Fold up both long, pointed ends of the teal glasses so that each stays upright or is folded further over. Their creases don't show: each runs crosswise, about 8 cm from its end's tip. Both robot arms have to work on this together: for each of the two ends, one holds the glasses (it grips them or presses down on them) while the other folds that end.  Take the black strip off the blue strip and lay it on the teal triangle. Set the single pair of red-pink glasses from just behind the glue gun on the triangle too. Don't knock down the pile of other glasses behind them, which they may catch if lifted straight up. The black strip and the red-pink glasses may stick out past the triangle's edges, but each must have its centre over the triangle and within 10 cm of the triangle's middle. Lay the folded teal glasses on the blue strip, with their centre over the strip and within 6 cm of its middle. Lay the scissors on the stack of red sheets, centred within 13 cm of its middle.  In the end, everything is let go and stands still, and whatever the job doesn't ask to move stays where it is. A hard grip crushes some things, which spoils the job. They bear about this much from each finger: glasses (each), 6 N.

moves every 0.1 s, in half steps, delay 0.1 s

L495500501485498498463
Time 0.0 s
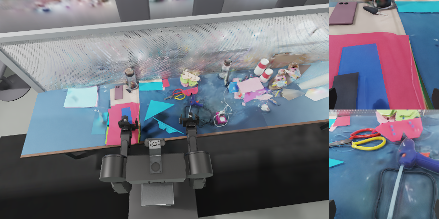C561 R537806406497535594600499504099e552806286 L424810400498538593600499502099e417806280

L490496505470500496463
L484476514472500497477
L477458523477498500500
L472464518475496499500
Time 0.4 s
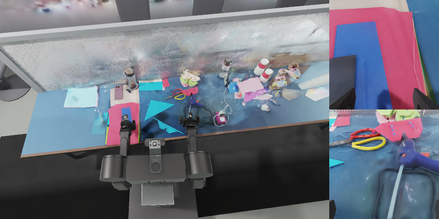C561 R537806406497535594600499504099e552806286 L424814399500560580600497503060e417806285

L472474516473496498500
L473474517473498498500
L471476517472498499500
L469482516469496500500
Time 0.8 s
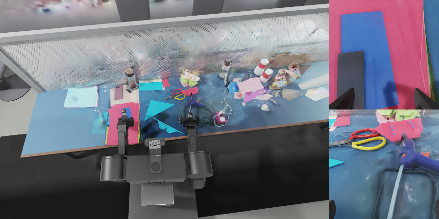C561 R537806406497535594600499504099e552806286 L421811399500577564600495506062e414805296

L472486516468496499500
L473486517469498497500
L472488516469498497500e306392583
L468490513466500505500
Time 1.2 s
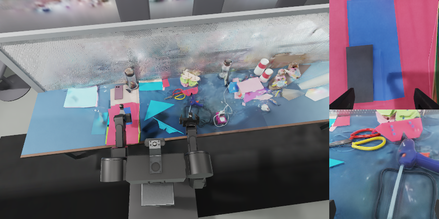C561 R537806406497535594600499504099e552806286 L420809401509590542598485512062e401794311

L451496503461506518500e296312608
L460494504462504512500
L463492510469502512500
L482500506477500503500
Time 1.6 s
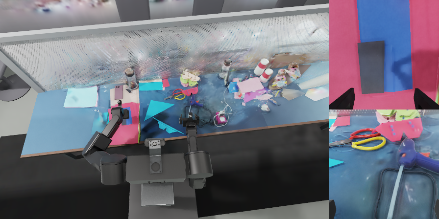C561 R537806406497535594600499504099e552806286 L414807402506598518599491512062e372768328

L475498506477500507500
L471496501473498502500e475410548
L465488511481498507500
L469490509491496506500
